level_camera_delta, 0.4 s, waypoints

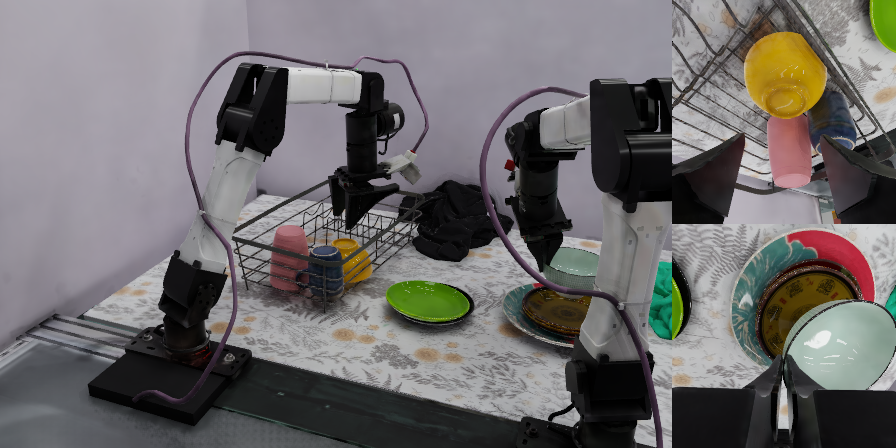R 346 454 938, 21 90 38, 98 -20 -5, 4. L 21 440 1108, 4 100 0, 32 -2 -95, 72. Camera 579, 0 38 92, 100 0 0

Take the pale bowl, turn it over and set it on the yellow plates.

R504501496497500498496
